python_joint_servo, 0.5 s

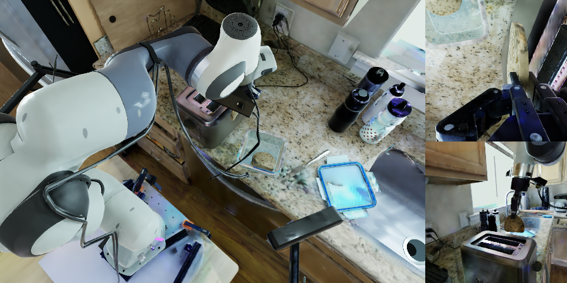R joints 3 -22 -8 -139 4 129 -18, 479 -31 281, 20 6 -98, -18 98 3, 11. Camera 40 -292 984, 34 29 -90, 64 -77 -1
arm.servo_j([0.046, -0.387, -0.141, -2.425, 0.064, 2.254, -0.307])
arm.gripper.move(0.011)

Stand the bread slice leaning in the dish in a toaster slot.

arm.servo_j([0.035, -0.391, 0.006, -2.367, 0.025, 2.206, -0.024])
